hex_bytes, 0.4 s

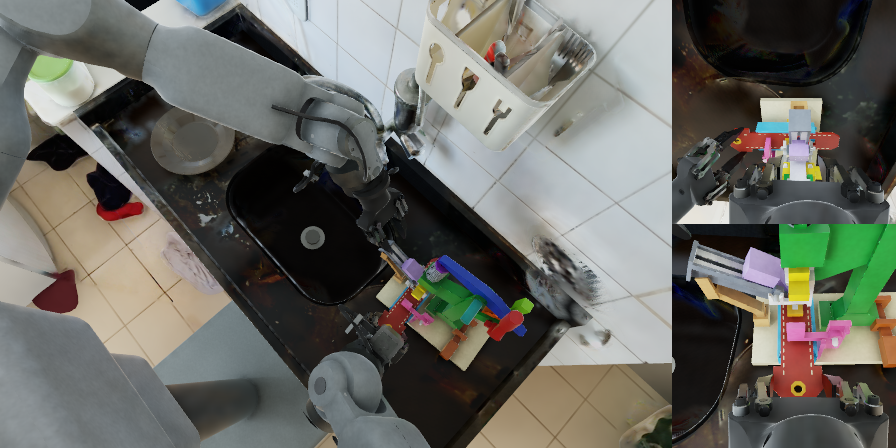R 115 861 89, 32 87 38, 76 1 -65, 56. L 115 735 228, 38 87 -32, 65 -1 76, 41. Camera 1080, 0 94 34, 100 0 0

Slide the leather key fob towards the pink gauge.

7707F67A3800800800D59800800800800800800881
